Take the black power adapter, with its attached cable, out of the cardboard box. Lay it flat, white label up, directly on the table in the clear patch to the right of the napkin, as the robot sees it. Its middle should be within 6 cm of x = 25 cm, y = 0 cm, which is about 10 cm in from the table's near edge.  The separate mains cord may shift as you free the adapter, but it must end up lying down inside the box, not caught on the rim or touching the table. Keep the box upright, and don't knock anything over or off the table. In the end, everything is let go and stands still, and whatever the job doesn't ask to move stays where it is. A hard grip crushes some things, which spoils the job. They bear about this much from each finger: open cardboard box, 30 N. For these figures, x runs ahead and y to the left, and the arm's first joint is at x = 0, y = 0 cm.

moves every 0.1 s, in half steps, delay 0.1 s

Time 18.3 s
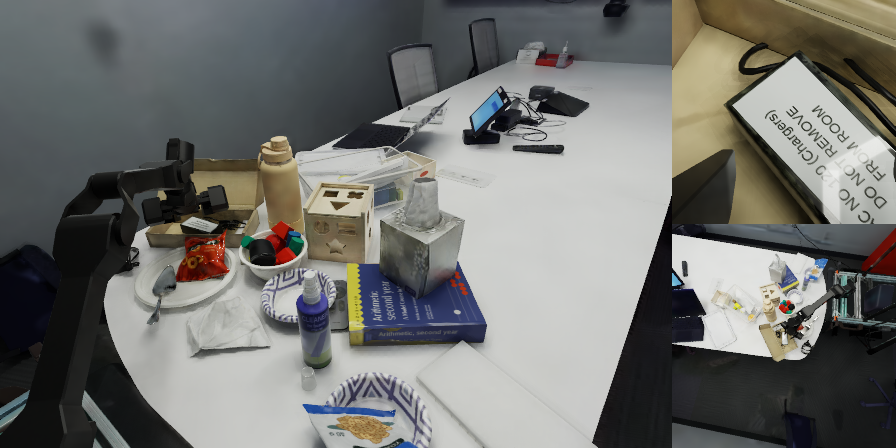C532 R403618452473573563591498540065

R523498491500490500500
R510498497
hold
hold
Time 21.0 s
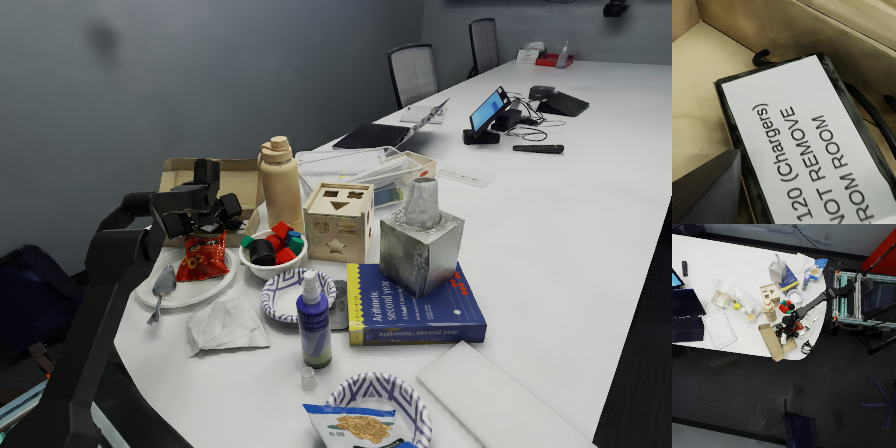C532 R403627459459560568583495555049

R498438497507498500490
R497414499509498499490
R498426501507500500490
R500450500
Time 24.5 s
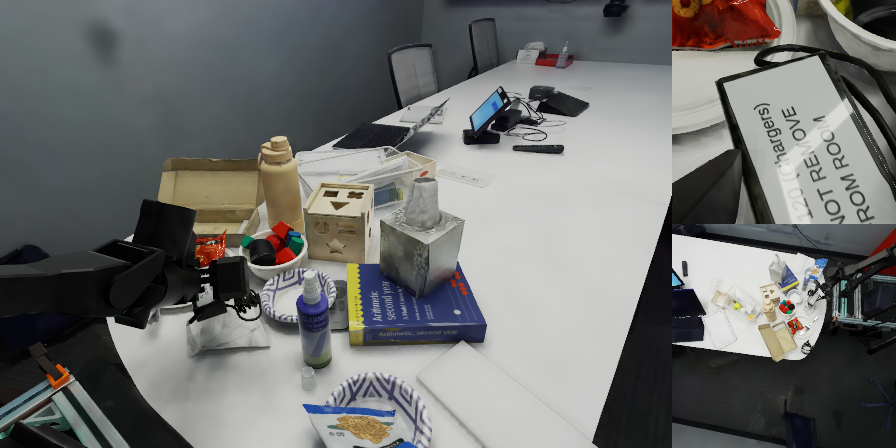C532 R441604364501562578600494503049

R553530420499528498490
R549532427497528499490
R547534435498528501490
R546532440500528500490
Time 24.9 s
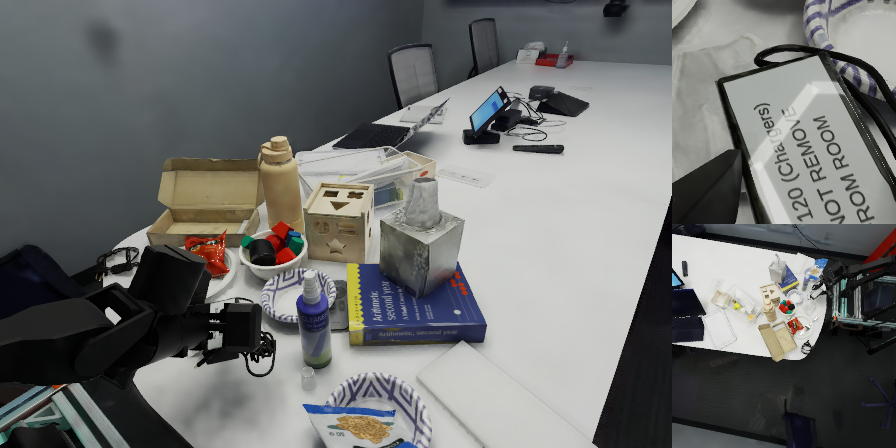C532 R451610349517563576598494483049

R542536445500524500490
R539538452500522500490
R524552470500514500490
R510562485500508500490
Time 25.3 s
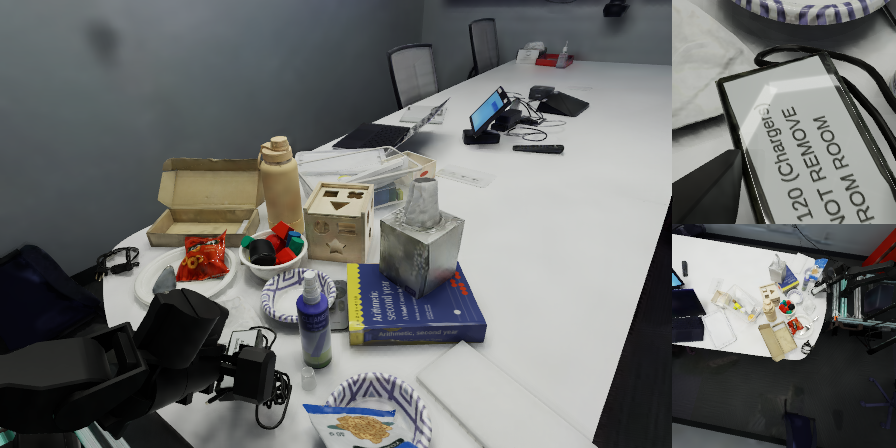C532 R458616341528563573595494469049

R501558495
R501548497
R500534500
R500524500
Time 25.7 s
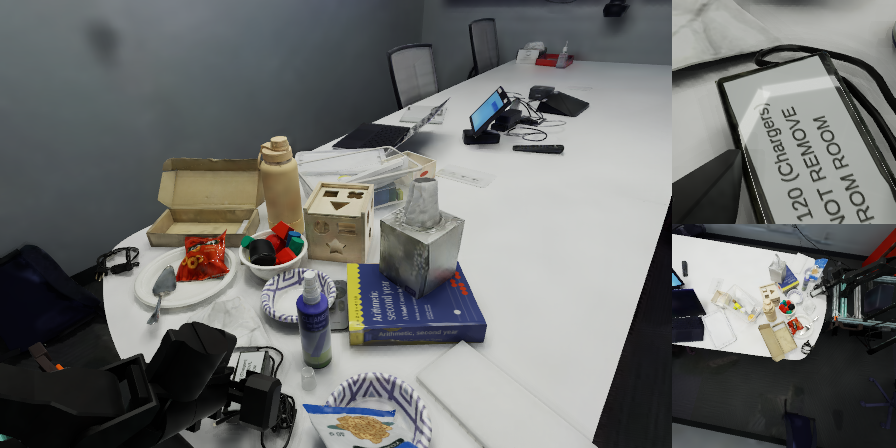C532 R459627340530562573594493467049

R497514499
R496508498
R495508496
R497508495
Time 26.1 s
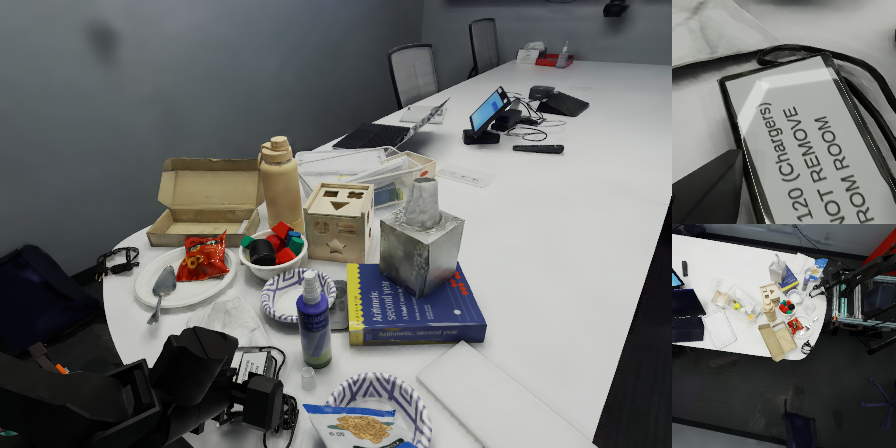C532 R459627341530561574594493468048

R495508496
R495508496
R495508496
R495508496
R498506497
R496506498
R498504497
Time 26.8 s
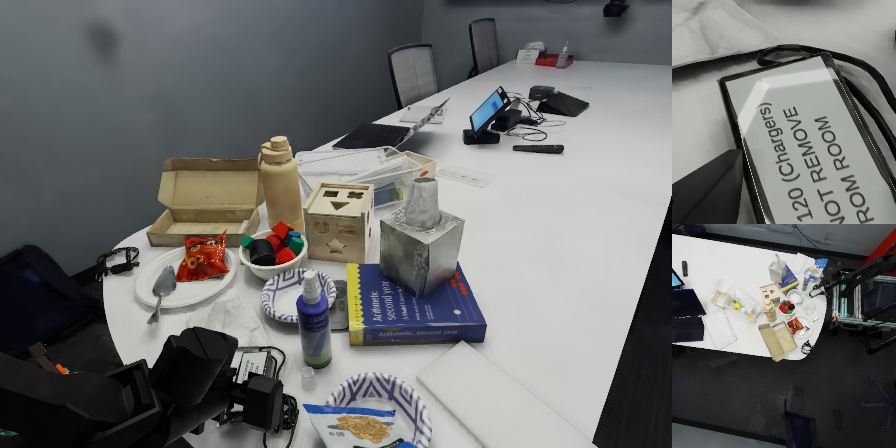C532 R459627341530561574594493468048

R498504497
R496506498
R499504498
R498504497
R498504497
R496504498
R496504498
R498504497
R498504497498500501518
R497504499498500501518
R497504499498500501517
hold
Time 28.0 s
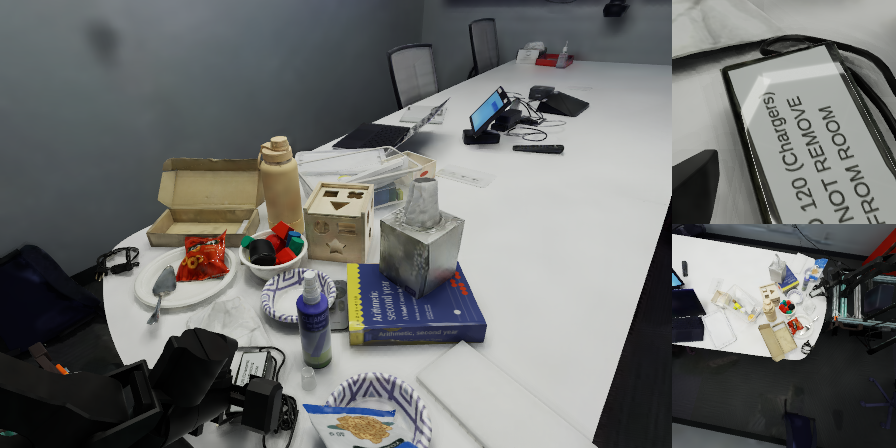C532 R458629340529562573594493468067

hold
hold
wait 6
R500486500
R502470499
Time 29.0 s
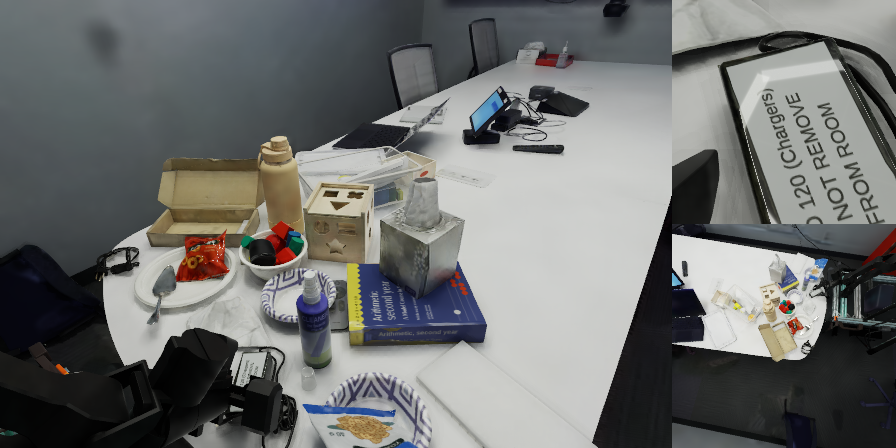C532 R459628340530562573594493468064

R500436504
R496412509
R473412525500494500500
R457418542500490500500
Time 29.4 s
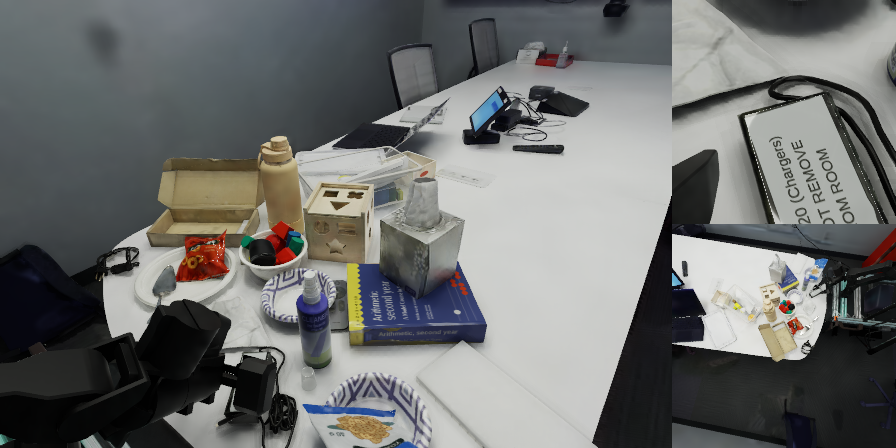C532 R457616341528563572595494469064

R435442559498486501495
R423458571498484501495
R418468577497482502494
R419468578497482502500
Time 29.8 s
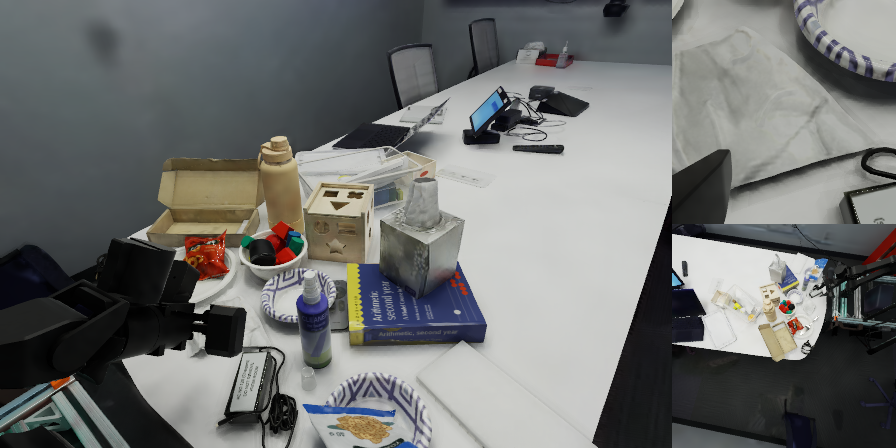C532 R442606355518566573598495480058

R415470580498482501494
R415472580498484501500
R414476579498484501495
R415480580497484502500
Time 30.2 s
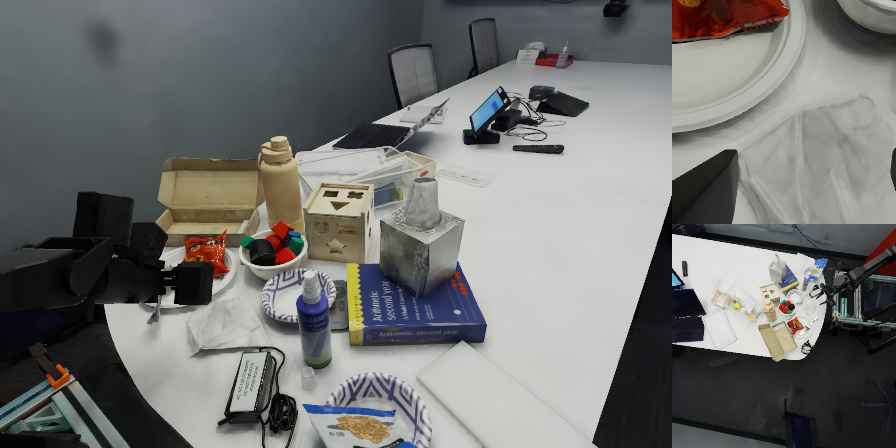C532 R424601370509568573600494493050

R412486583497484502495
R410492584498484501500
R412498583498486501500
R412502583499486503500
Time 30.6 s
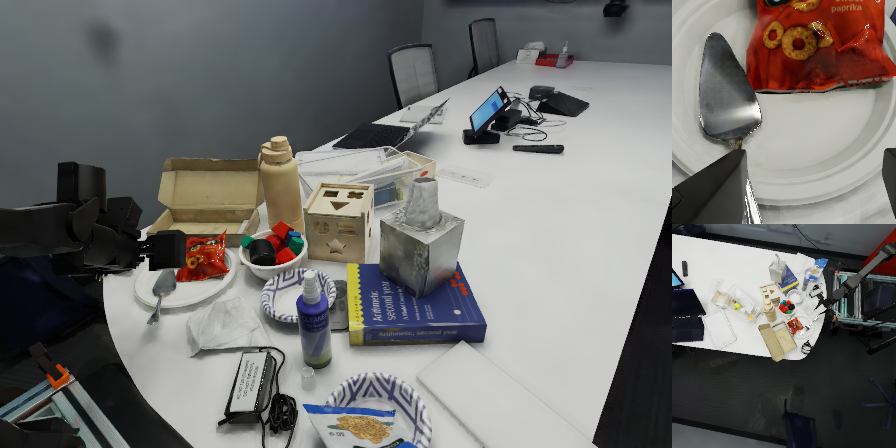C532 R407600386500571571600495505045

R410506584499486503495
R408510585498486501495
R412510580498488501500
R418508577499490503500
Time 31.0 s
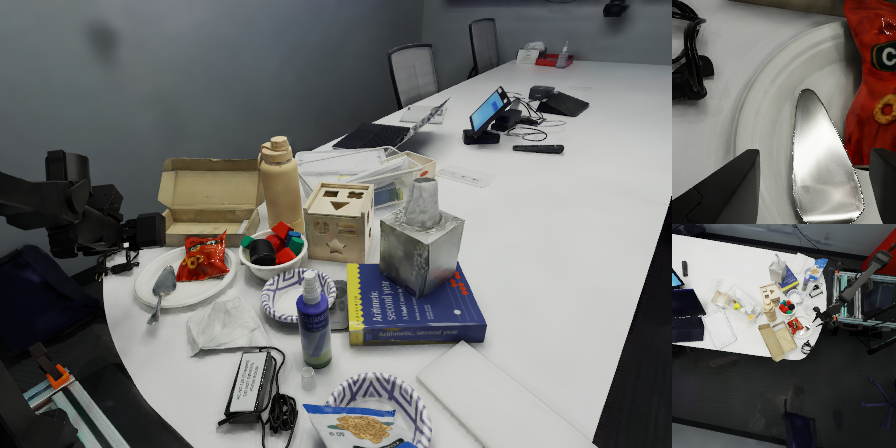C532 R389603402493572569599496514039

R431506564499490503500
R443504553499492503500
R463500536500494500496
R475500524
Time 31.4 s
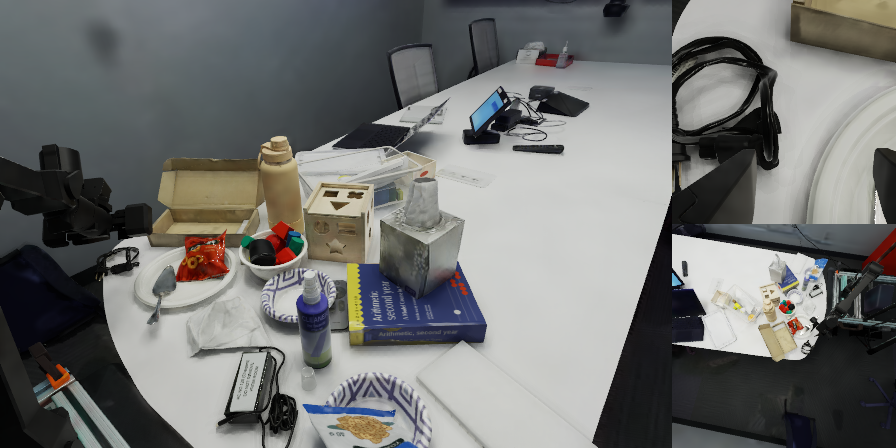C532 R377605413488573567598498520037

R488498512
R496496505
R499496503
R499496503
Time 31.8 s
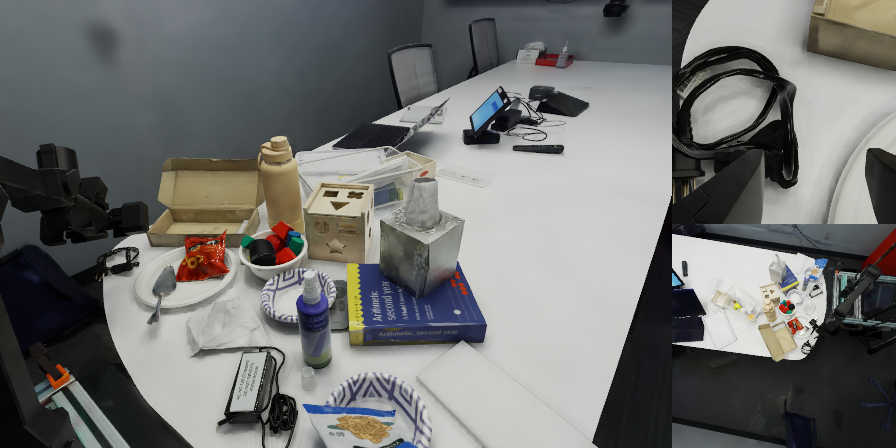C532 R376606414488573567598497520033

R499496503
R499496503
R499496503
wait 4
R498508504
R493520509501502502500
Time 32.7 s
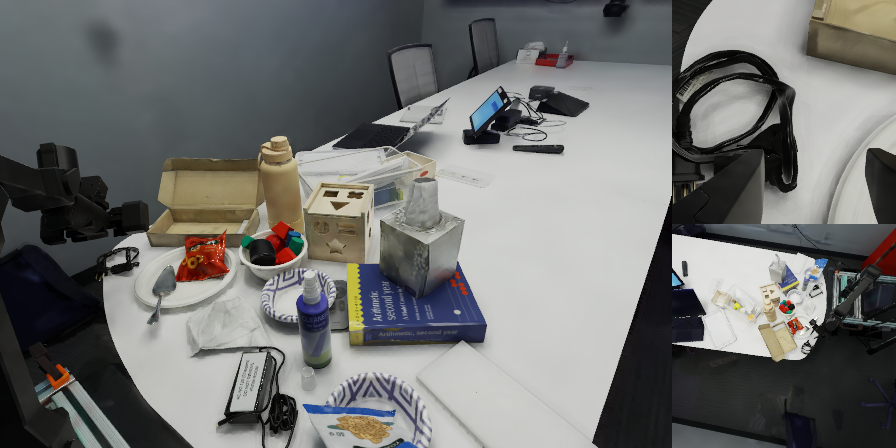C532 R376606414488573568598498520033

R490540518501508502500
R488556526498512501500
R489562528498512501500
R488560526500510500500
